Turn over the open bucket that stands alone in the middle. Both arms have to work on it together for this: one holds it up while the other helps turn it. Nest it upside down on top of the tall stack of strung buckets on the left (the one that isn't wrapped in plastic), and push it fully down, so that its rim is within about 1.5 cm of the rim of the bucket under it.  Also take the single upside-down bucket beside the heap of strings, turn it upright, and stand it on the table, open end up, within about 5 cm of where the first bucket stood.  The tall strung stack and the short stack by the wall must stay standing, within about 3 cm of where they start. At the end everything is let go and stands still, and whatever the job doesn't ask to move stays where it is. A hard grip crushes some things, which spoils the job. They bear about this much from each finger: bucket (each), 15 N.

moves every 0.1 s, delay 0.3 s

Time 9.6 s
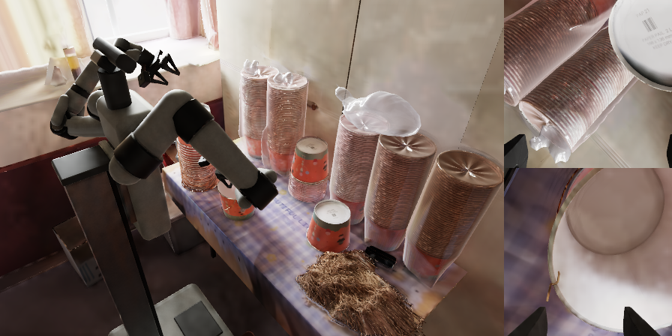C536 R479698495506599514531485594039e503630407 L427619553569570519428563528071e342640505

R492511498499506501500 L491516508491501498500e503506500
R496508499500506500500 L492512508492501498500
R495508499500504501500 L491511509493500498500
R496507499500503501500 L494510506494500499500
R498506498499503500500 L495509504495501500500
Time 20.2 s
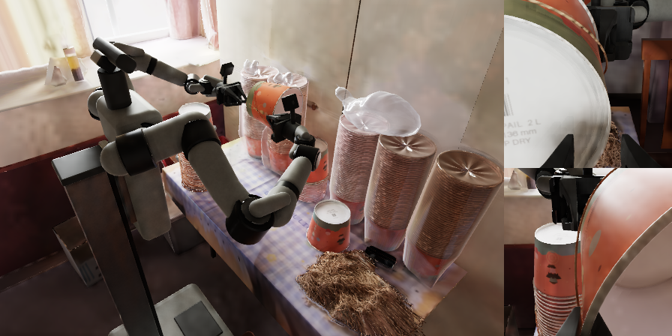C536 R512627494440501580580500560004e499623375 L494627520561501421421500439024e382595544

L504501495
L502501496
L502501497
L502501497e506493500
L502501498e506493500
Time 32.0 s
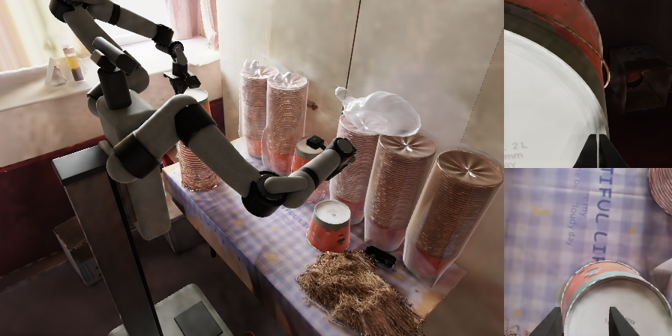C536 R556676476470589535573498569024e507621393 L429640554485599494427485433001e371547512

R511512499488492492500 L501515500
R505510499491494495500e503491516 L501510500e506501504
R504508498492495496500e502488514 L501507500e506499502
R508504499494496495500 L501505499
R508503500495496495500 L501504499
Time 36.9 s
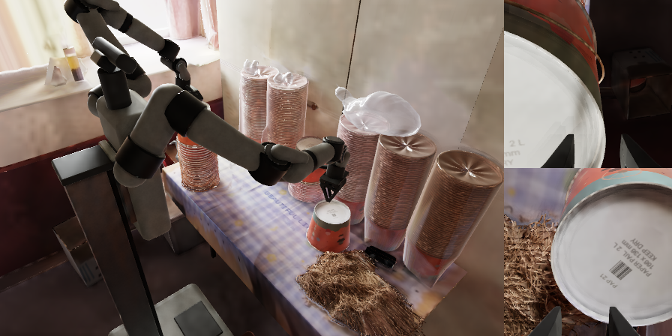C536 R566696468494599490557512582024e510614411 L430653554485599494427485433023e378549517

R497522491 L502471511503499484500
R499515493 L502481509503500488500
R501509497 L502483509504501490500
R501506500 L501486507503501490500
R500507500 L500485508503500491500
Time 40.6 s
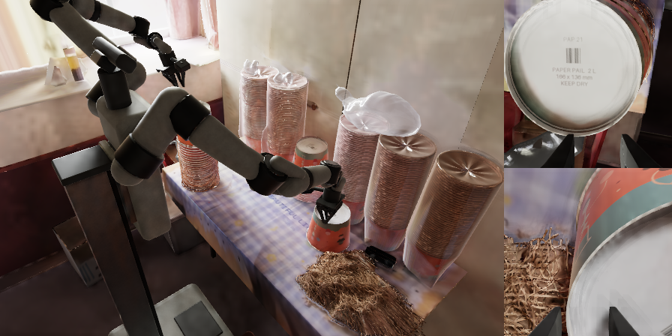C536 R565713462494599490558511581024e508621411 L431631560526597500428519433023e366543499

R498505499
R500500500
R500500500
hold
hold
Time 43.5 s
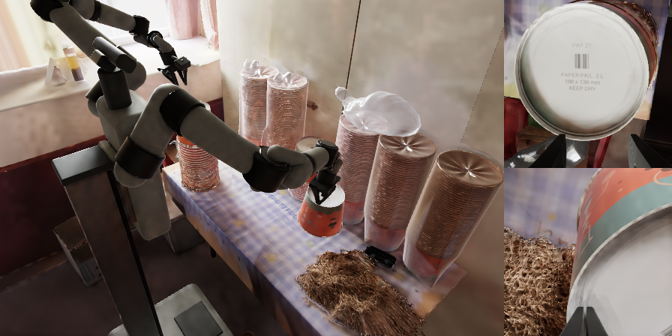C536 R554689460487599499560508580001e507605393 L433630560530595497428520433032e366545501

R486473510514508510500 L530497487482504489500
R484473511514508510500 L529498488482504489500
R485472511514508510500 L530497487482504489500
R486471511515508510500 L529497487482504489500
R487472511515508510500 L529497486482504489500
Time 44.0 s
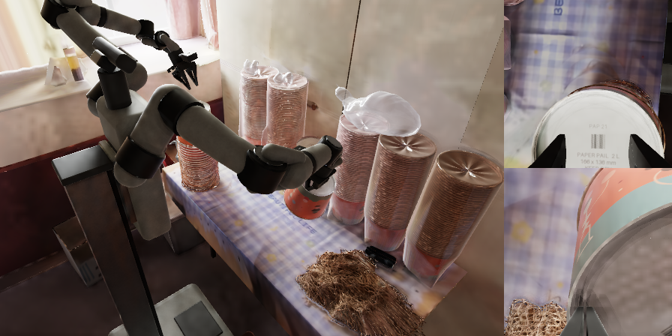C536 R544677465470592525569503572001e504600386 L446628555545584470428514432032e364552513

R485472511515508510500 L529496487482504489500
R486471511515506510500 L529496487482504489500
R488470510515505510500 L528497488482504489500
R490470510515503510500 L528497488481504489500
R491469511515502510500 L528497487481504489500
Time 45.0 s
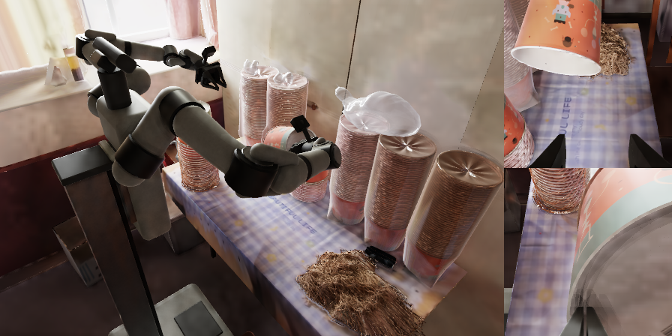C536 R528649477448549569580500560001e499594377 L474624544562531428424504435032e366587537

R491473508513500509500 L521497486490503493500
R494479505510500507500 L514498489494502496500
R496483504508500505500 L512497489496501497500
R497486504507501505500 L510500490
R497486504507500504500 L508500490
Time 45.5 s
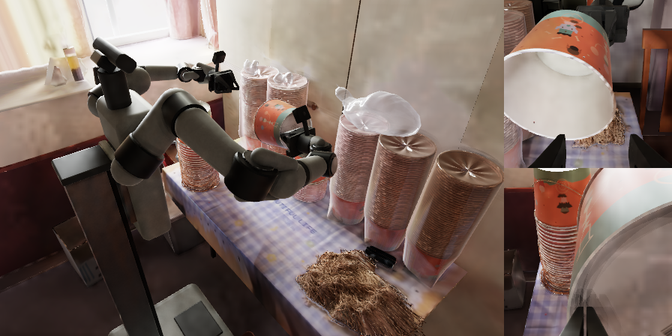C536 R522636482441521578580501560001e499596376 L486623538561503421421500439032e372611542

R498488503506500503500 L506499491
R498490502505500502500 L505499493e503510499
R498492502504500502500 L504500493e503510499
R499492503504500502500 L504499494
R499491503504500502500 L504502494
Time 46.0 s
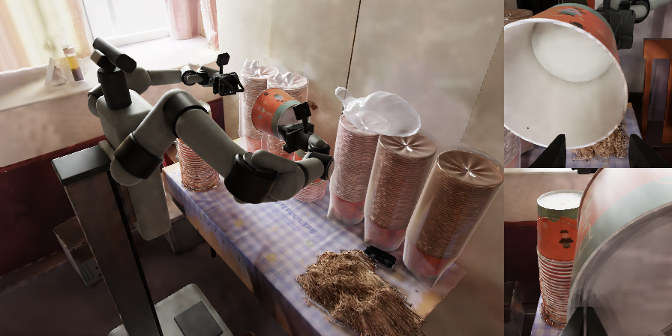C536 R521631483440508579580501560001e499597376 L490623535561501421421499439032e374615542

R498490503504500502500 L505501493
R498492502504500502500 L503500494
R500495501 L501500497
R501498501 L501500498
R500497501
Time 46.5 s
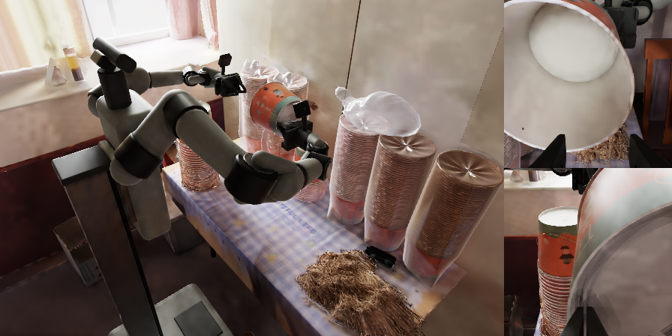C536 R520628484440503580580501560001e499597376 L491623532561501421421500439032e375618542

R501497501
R501497501
R501497501
hold
hold
hold
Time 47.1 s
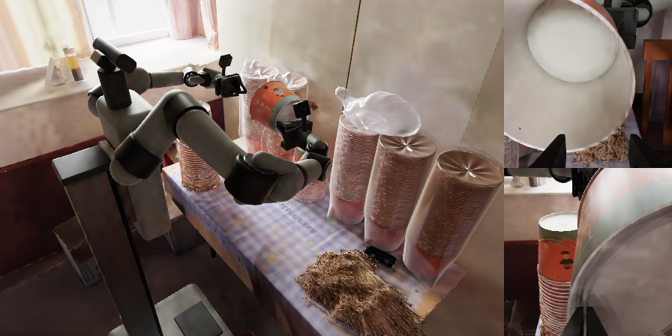C536 R519628484440501580580501560001e499598376 L492623532561500421421499439032e375618542

hold
L502503489
L503505478
L504508468499499500500
L505511467
L504510469
L508506475
L511502479500499500500
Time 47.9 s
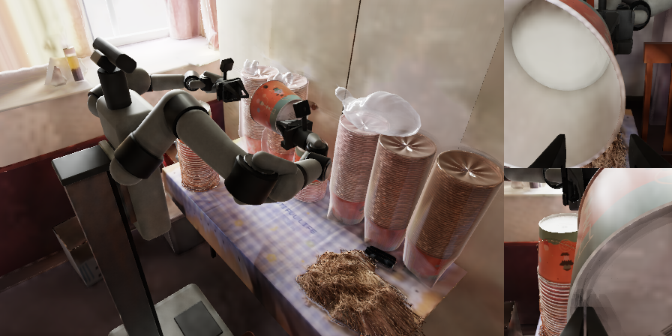C536 R519627485440500580580500560001e500598376 L494625522562500421421500438032e375620542

L511501482
L507497489
L506498492
L506499492
L506498491
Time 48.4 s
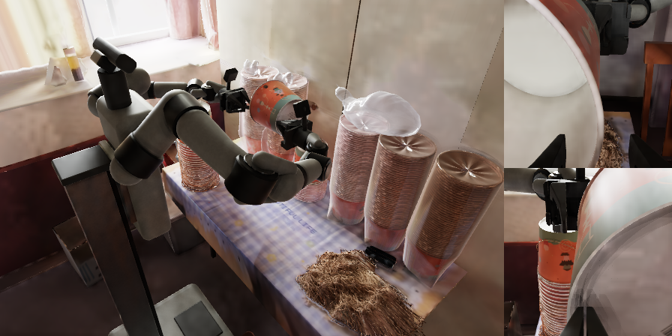C536 R519627485440500580580500560001e500598376 L498628511563500422422498437032e377624541

L506498493
L505498494
L504499495
L504499496
L504499495
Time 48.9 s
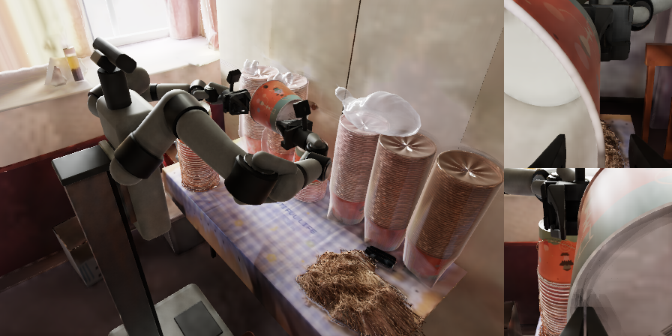C536 R519627485440500580580500560001e500598376 L501628507563500422422499437032e379626541

L503499497
L501499499500500499475
L500500500500500500475
L500500500500500500487
hold
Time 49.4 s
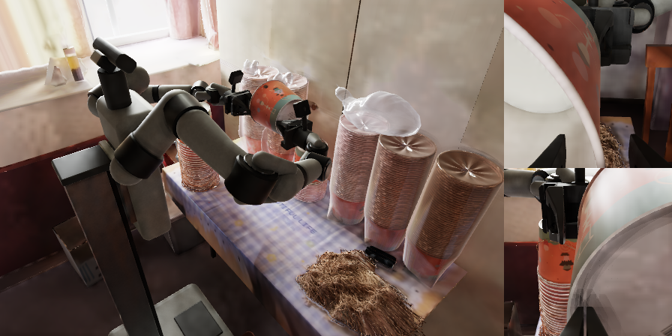C536 R519627485440500580580500560001e500598376 L502628505563500422422499437026e381628540

hold
hold
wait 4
R500501500500500500523
R500500500500500500523
R500500500500500500513
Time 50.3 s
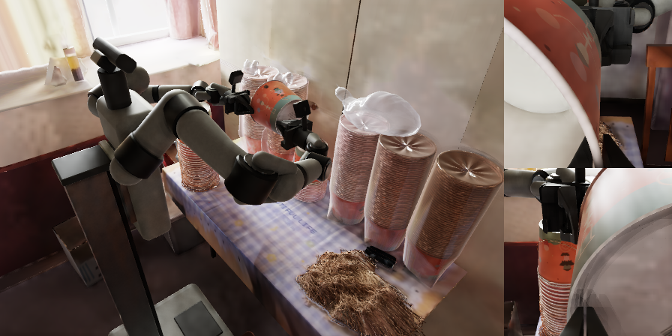C536 R519627485440500580580500560001e500598376 L502628505563500422422499437005e381628540

hold
hold
hold
R504500494
R508501489
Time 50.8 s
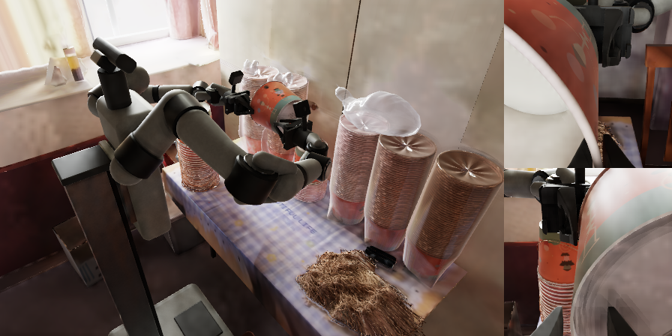C536 R519627485440500580580500560023e499598376 L502628505563500422422498437005e381628540

R517502479 L498505500503500501500
R523503470 L496510500505499503500
R518503477 L497508499504500503500
R514502481 L493518499509499506500
R513501480 L489529498514499509500
R512502485 L486536498516498511500
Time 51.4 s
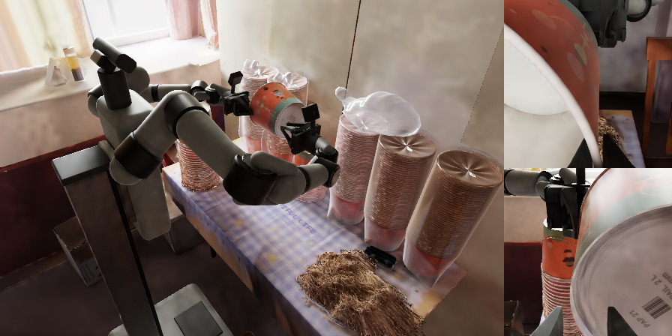C536 R525627477439500579579500561023e499597375 L502630505563504422422500437005e380626541

R506503492 L486536499516498511500
R501501497 L485536499517498512500e494477502
R500501498 L486535499517498512500e496478502
L486533500517499511500
L486532500517499510500
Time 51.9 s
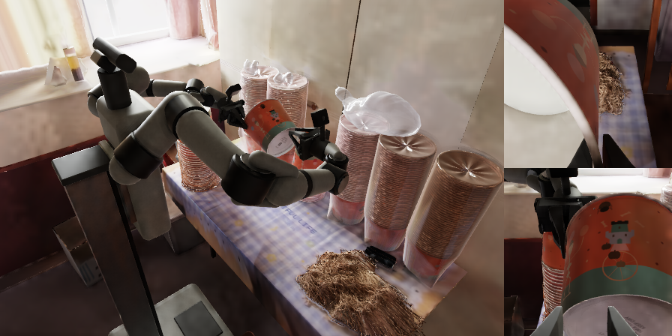C536 R530627471440500580580500560023e498596374 L496645503561532428423502436005e377619542

L486534499517498510500
L486533499517498510500
L487532498516499510500e508494500
L488531498516499510500e512495501
L489528500517499509500
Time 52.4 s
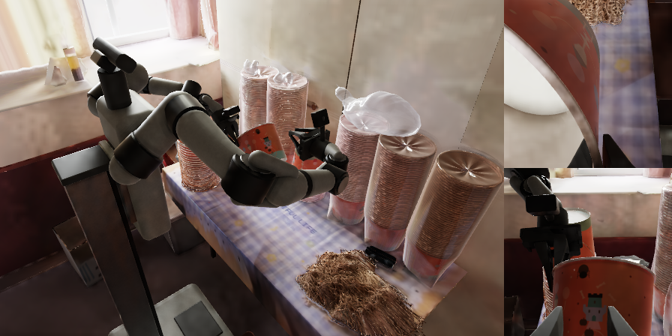C536 R530627471440500580580500560023e498596374 L488663503553564444424506436005e376614542

L491528502518498509500
L489530495516499510500
L490529494515500509500e525506499
L491529497516499509500e528504499
L491529503518499509500
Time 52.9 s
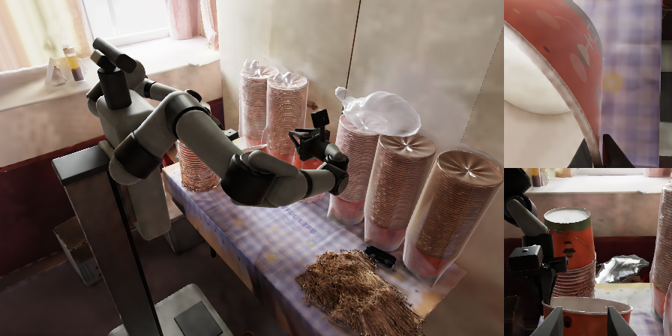C536 R530627471440500580580500560023e498596374 L479681503538587468424509436005e382614542

L493528500517500508500
L491530497516499509500
L492531498515499508500
L495529496512500506500
L498518498507500503500
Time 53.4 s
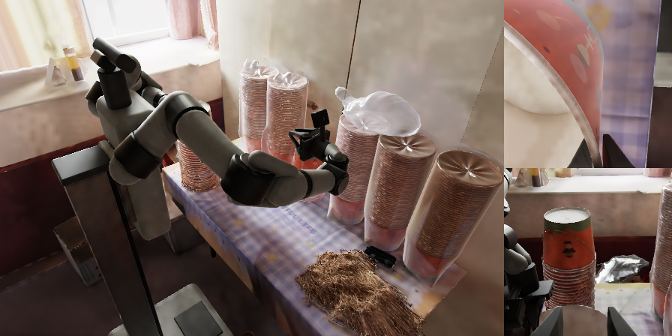C536 R530627471440500580580500560023e498596374 L472697502520598495422512438005e395620540

L501516498
L500519499
L498521499e505506497
L498517497e506504497
L500508498
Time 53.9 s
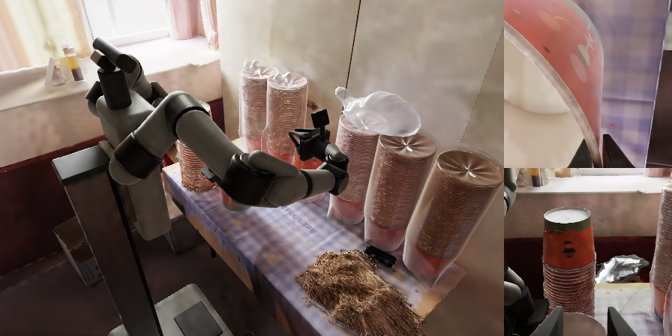C536 R530627471440500580580500560023e498596374 L470708502513599509422516440005e405627537

L502506499
L501508499
L501509499
L500508498
L501508498
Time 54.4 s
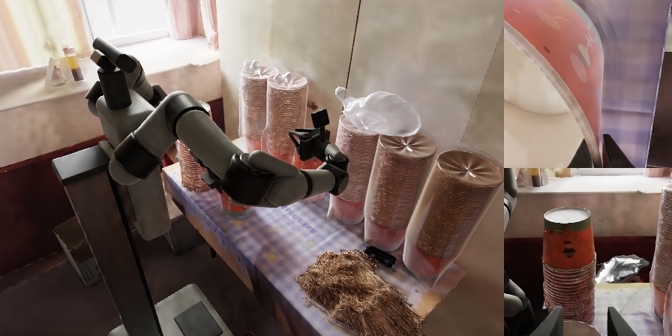C536 R530627471440500580580500560023e498596374 L470714502512599509422515440005e406629536

L501506499
L500505499
L501505499
L500504499
L500502499
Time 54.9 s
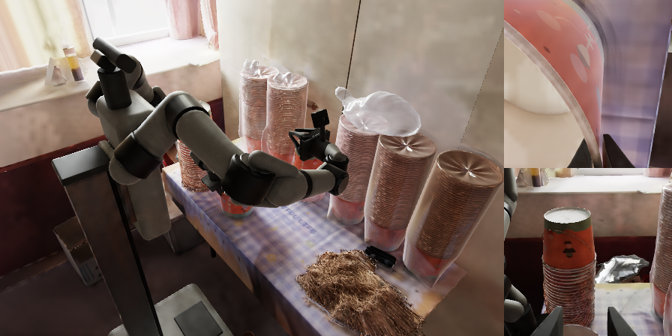C536 R530627471440500580580500560023e498596374 L470717502512599509422515439005e406630535

Le504498500
L500501498
L499501498
hold
hold
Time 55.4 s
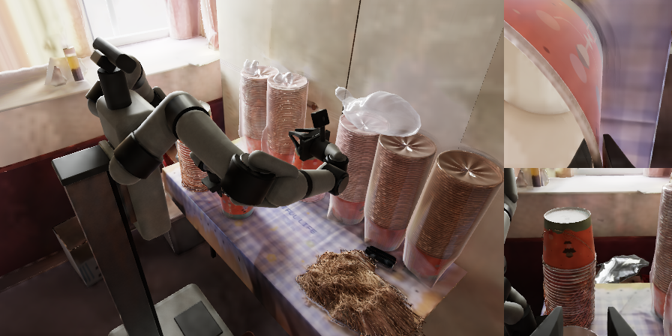C536 R530627471440500580580500560023e498596374 L470718502513599509422516440005e406631535

hold
hold
hold
hold
L500501500500500501522
L500501500500500501522
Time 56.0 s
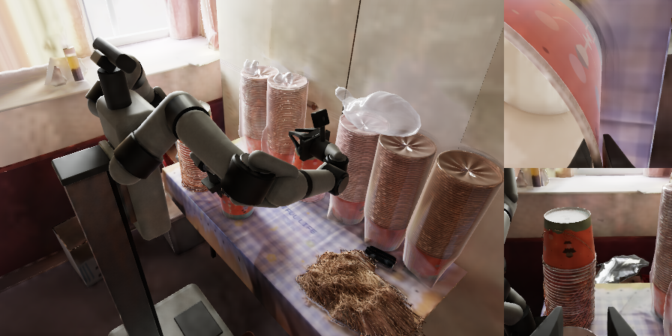C536 R530627471440500580580500560023e498596374 L470718501513599509422516440005e406630535

L500500500500500500514
hold
hold
hold
hold
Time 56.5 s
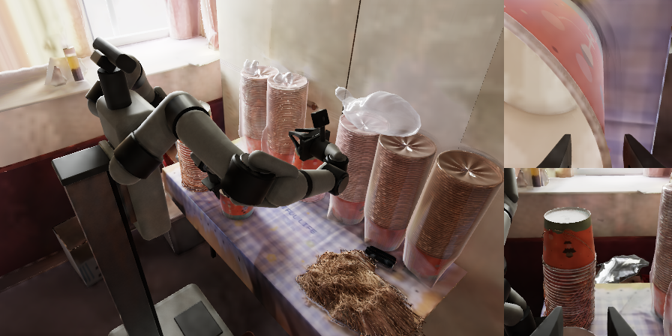C536 R530627471440500580580500560023e498596374 L470718501512599509422516440026e407630535

L499493499
L498485499
L499471499500500500527
L499462501501500500527
L506454501501500500516
L511450503
L513458505
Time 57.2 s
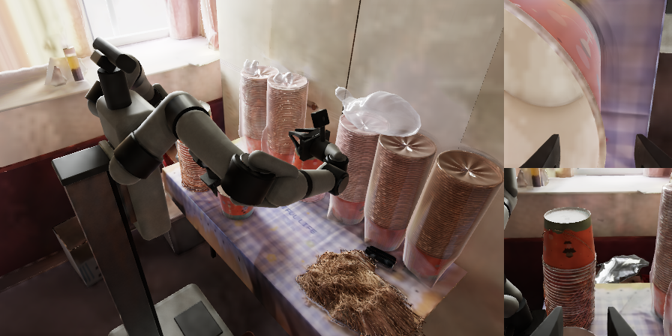C536 R530627471440500580580500560023e498596374 L469711500513599509421516440045e407627536

L510469503
L503486501e505485502
L501494500e503491501
L504497503
L502499502
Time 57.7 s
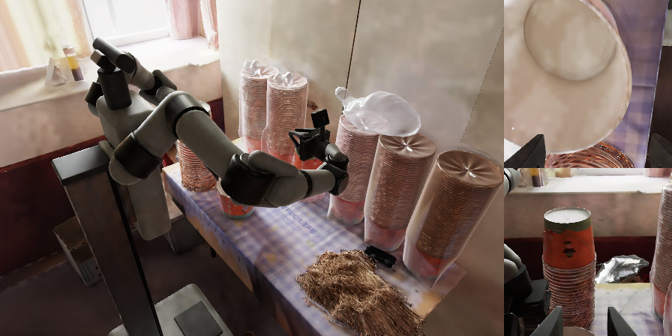C536 R530627471440500580580500560023e498596374 L472692500512599509421515440053e409617539

L502499502
L502499502
L501500501
L501500501
hold
hold
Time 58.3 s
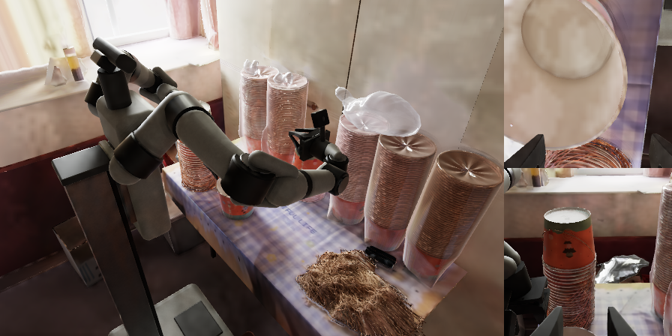C536 R530627471440500580580500560023e498596374 L473691500512599509421515440053e410615539

hold
hold
hold
hold
hold
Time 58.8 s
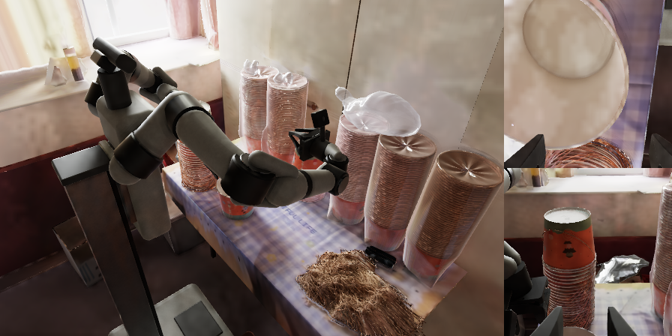C536 R530627471440500580580500560023e498596374 L473691501512599510422515440053e410615539

hold
hold
hold
hold
hold
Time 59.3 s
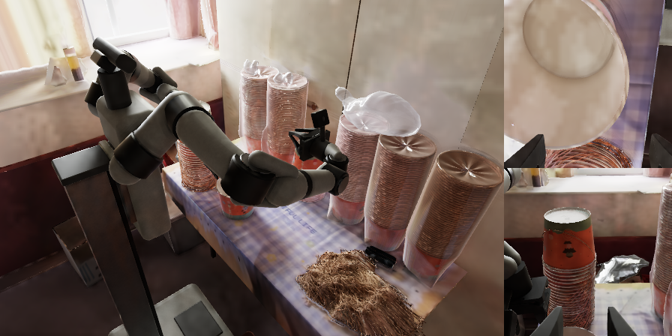C536 R530627471440500580580500560023e498596374 L473691501512599510422515440053e410615539

done
